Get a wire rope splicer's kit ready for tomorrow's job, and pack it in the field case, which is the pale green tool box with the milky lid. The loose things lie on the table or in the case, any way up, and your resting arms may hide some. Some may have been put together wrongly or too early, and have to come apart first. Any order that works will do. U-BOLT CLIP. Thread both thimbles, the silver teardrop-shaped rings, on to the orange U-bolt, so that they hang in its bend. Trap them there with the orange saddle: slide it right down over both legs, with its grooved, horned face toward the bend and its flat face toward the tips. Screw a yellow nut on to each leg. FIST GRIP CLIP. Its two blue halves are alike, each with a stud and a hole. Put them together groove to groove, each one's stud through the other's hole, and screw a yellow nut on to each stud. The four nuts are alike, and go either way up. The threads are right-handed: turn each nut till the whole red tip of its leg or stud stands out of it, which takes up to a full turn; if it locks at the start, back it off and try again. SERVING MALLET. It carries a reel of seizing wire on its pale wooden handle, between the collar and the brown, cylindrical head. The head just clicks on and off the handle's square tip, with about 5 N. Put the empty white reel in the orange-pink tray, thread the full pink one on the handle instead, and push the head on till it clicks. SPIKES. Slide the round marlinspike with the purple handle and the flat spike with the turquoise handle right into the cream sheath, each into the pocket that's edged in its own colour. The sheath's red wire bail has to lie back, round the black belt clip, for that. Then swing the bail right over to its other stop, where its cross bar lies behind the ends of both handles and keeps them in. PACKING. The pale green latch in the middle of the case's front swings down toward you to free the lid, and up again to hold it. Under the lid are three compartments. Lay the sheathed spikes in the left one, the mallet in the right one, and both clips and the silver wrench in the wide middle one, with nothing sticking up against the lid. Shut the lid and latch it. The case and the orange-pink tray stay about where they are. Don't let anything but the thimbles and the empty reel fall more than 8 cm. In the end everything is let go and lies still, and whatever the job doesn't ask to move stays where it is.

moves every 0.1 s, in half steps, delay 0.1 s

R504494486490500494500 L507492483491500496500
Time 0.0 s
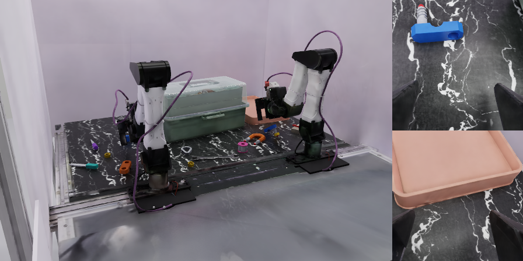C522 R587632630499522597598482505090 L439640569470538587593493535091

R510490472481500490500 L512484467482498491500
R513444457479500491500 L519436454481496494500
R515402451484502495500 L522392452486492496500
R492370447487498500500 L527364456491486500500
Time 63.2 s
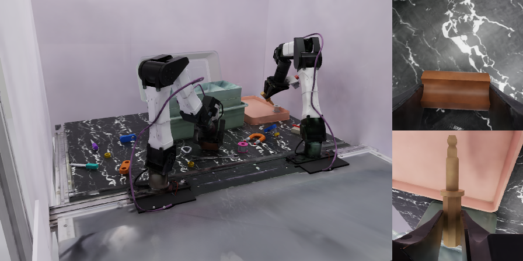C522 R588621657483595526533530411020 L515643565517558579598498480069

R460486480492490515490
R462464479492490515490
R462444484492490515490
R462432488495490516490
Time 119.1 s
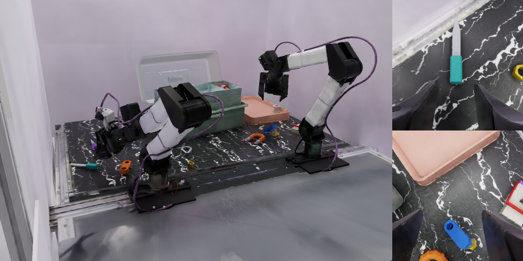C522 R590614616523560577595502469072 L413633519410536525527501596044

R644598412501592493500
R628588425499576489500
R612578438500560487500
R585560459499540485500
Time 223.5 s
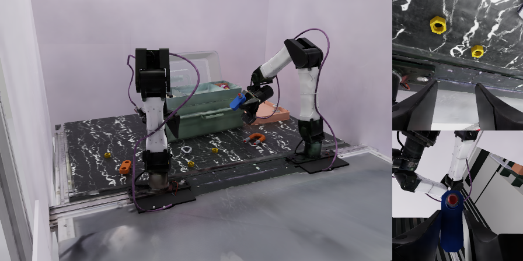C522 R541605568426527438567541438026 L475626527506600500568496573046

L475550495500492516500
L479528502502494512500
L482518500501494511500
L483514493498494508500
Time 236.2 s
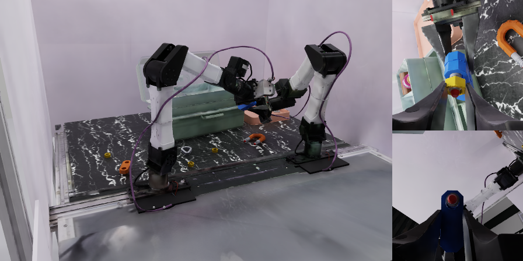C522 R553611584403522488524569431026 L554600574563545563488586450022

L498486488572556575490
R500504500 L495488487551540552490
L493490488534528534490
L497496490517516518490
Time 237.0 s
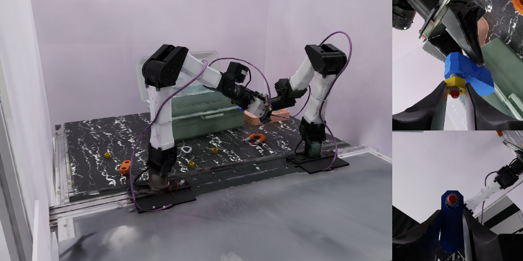C522 R553611584403521487524569431026 L554600573563547562452586483022

R501504502 L501502493
R501504502 L501502493
R500504500 L501502493
R500504500 L501500493
R500504500 L502500495
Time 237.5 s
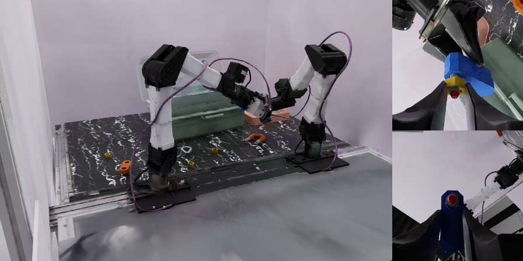C522 R553611584403521487524569431026 L554601573563547562451586484022

R500504500 L502500495
L502500495
L502500495
L502500495
L500498496
L500498496
L500498496
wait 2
L501502497498500501508
L504506498
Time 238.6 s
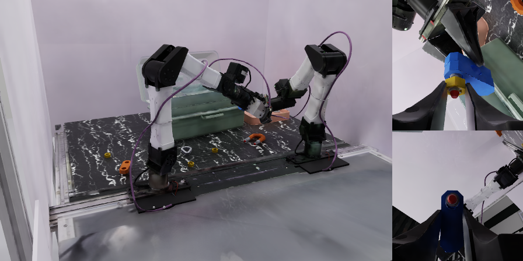C522 R553611584403521487524568431026 L554601573563548562451586484022

L502508499499500503516
L503512501499500503515
L501504502500500500512
L492496511
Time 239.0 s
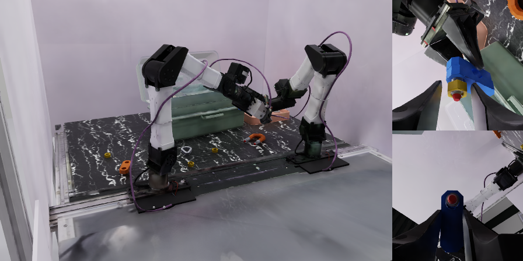C522 R553612584403523488525568431026 L555602571564548560450585484037

L474490498501494502500
R500496500 L457488482498494505500
L440476464498494505500
R500496500 L432468457500492504500
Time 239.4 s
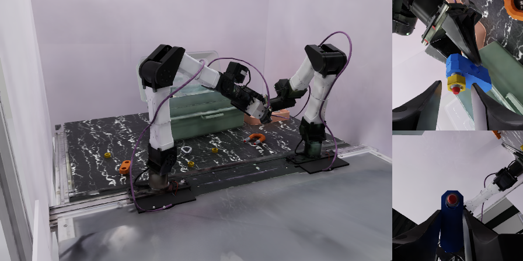C522 R553612584403523488525568431026 L552599567564549559450585484037

L431476460502492504518
L431490464503492505518
L450506488501490506513
L471512509500490504500
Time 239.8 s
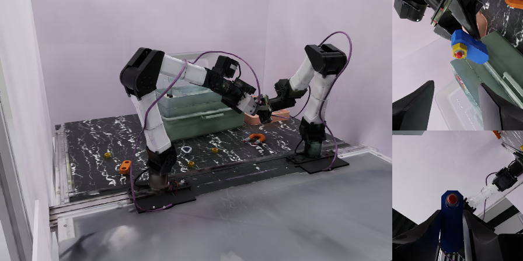C522 R553612584403523488525568431026 L543593558566547559451586486055

R495478491477500494490 L487512523500490504500
R491458482453500484490 L490514524500490504500
R489456472426506471490 L492514523500490504500
R488460461409508460490 L492514523500490504500
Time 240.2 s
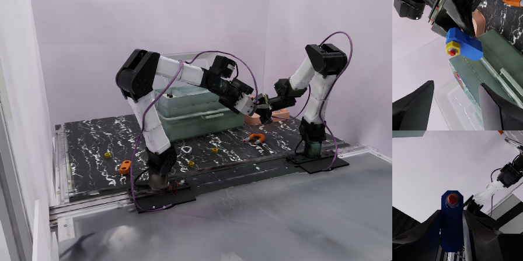C522 R552608583404524485526557422026 L542592558566547559451586486055

R493492454402512452490 L478516514502488508516
R497518452400512449490 L464518505501488511516
R501528463423512457490 L480518517502488512525
R504522473444510466490 L495510534506488511514
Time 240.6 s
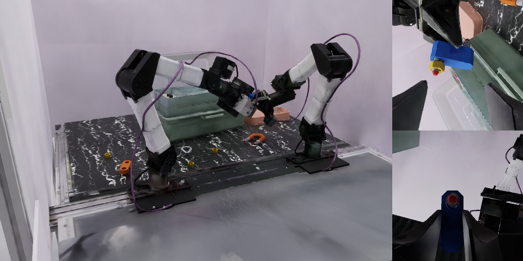C522 R551607577409533476530515406026 L541595557564549559449585485074

R503512485467506477490 L517508554507488510515
R502506490481504485490 L532512569507488510506
R501502493490502490490 L531500563510490506506
R499500494495500491490 L524488553510490502500
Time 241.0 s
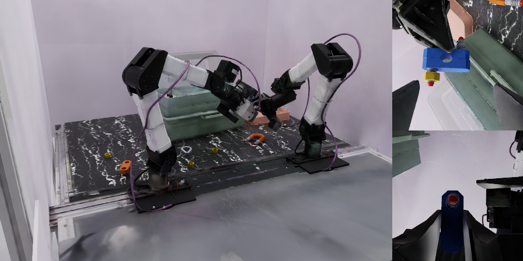C522 R551608576410536474528501404026 L544601562559555560444581482089

R499498494496500493490 L511476537512492498500
R499498494499498494490 L505472531512492496500
R500496496 L503476528510492497500
L501480527508492498500
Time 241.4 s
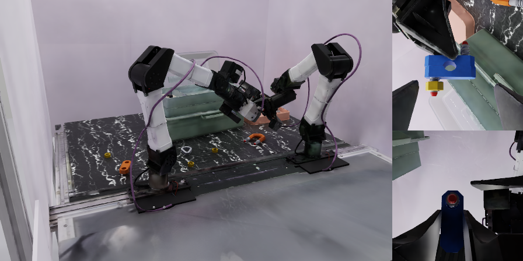C522 R551608575411537474528499404026 L545600564559554561444581483090

L501480527508492498500
L501480527508492498500
L502484521508494498500
L500488513506496499500
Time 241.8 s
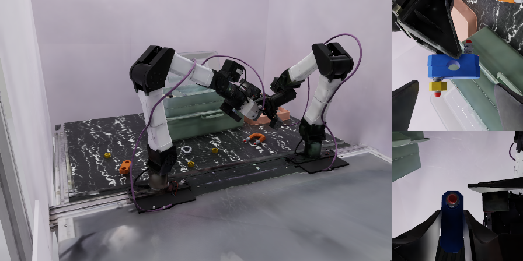C522 R551608575412538473528498404026 L546599566558552563445582484090

L498494508
L497498504
hold
hold
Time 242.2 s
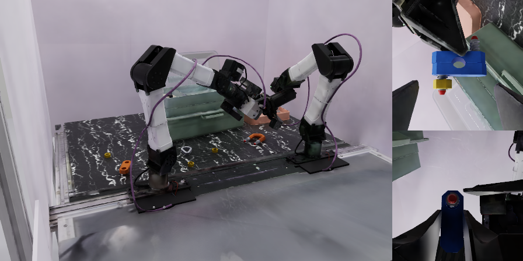C522 R551608575412538473528498404026 L546598567557551564445582485090

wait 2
L492506515500496500500
L486508530502494499500
L487512532
L493510522
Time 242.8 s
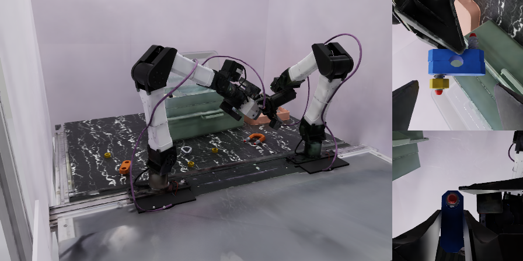C522 R551608575412538473528499404026 L544599570555551566445582483090

L510504502500504500500
L520500487500506500500
L518502486498506501500
L515502485
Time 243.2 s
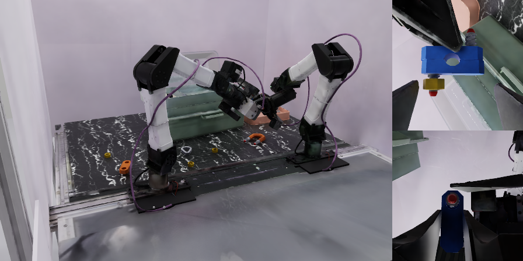C522 R551608575412538473528499404026 L544599571555550567445582483090

L511502487
L511502487
L514506501500504500500
L518510513501504497500
L520516525
L519518531499500498500
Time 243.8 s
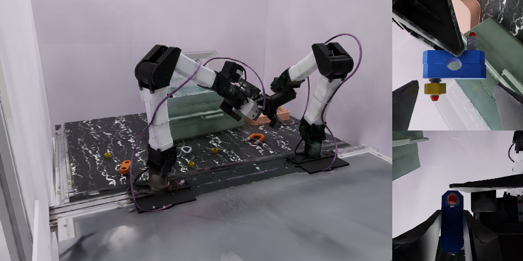C522 R551608575412538473528499404026 L546601573555551567444582484090

L518512525
L513506520
L514500504501504497500
L519498492
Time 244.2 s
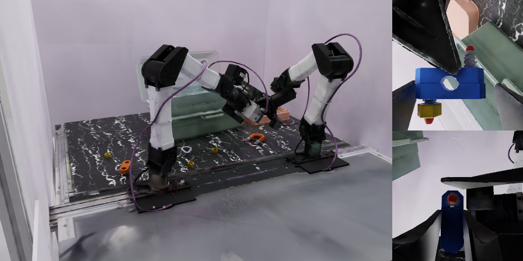C522 R551608575412538473528499404026 L548604576554551567444581483090

L516496492
L513496491
L509500495
L510500493
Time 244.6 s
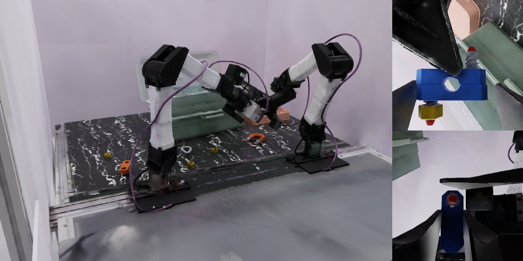C522 R551608575412538473528499404026 L548603576554551567444581483090

L508500494499504498460
L508500494499504498460
L508500494499504498460
L503506494498502501460
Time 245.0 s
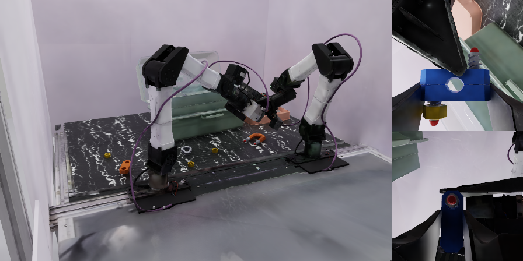C522 R551608575412539473528499404026 L549603576555550567445582484070

L504504495498502501460
L504504495498502501460
L504506495
L504504495
L504504495
L503504496
L503506496
L503504496
L503504496
L503504496
L503504496
L503504496
L503504496
L503504496
L503504496
R500500500498500501514 L503504496
R500500500498502501514 L501504497
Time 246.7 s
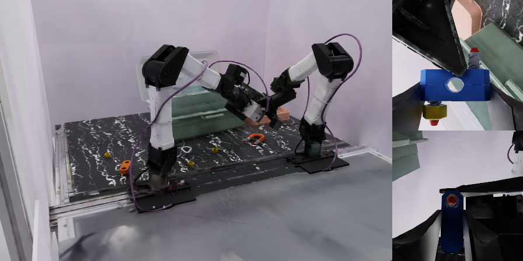C522 R551608575412539473528498404026 L549603576555550567445582484070

R498500501500500500513 L501504497
R501504502 L494498506
R526500498500498500500 L492496506
R553494492500494500500 L492496506
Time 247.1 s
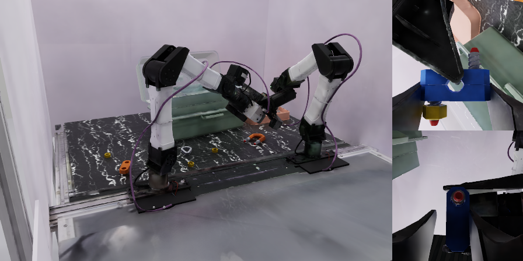C522 R551608574411537473529499404039 L551604574556551565444581484070

R572494496512482498500 L493496508
R583498494524470494500 L490496507
R556522477545442492500 L492498506
R531548452564418489500 L493498504
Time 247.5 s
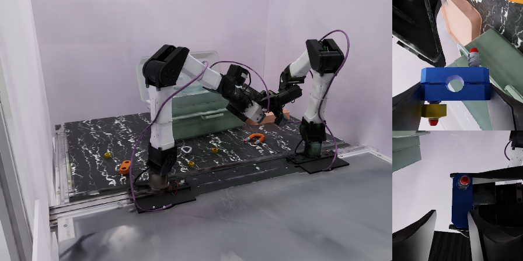C522 R561606581412539473533509406039 L551604574556552564444581484070

R509548441545428487500 L496494505
R506536452523454488500 L496494505
R516526466511474487500 L473480501501496486490
R519524472509480486500 L451468497502494474490
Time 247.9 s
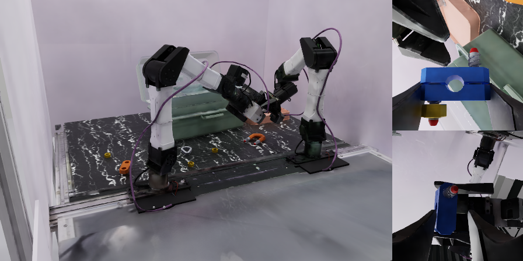C522 R560610576421546461555526420039 L551604574556552564444581484070

R520538460534450487500 L410454498500490462490
R517552446557422488500 L386432499503486451490
R511550435572398491500 L371414500507482440490
R512546433578390493500 L366416494506480434490
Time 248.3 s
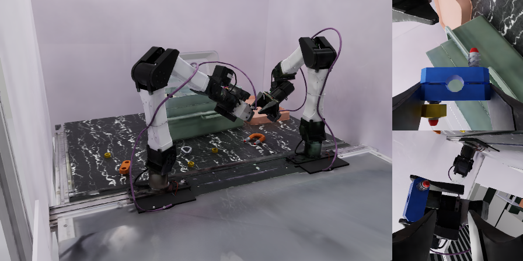C522 R559614571432556453573540444039 L533601574558544569459588478070

R510540438578386497500 L366434478504478426490
R508536443574386499500 L366448465502476419490
R503532451571384501500 L372464446502474410490
R501530459569382502500 L377468439501474404490
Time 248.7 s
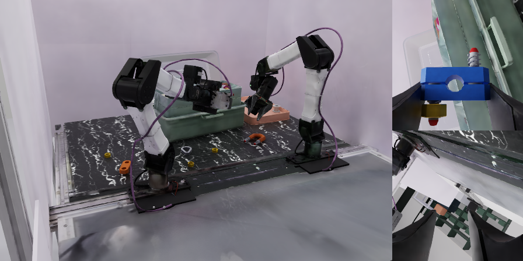C522 R556616563455571446585553498039 L511596571556527578490596474070

R496528471566380506504 L378470440505474398490
R491528478564378505505 L379468447507476394490
R481530490564378505505 L371478475507474403490
R474528498562376506500 L366488499504476414490
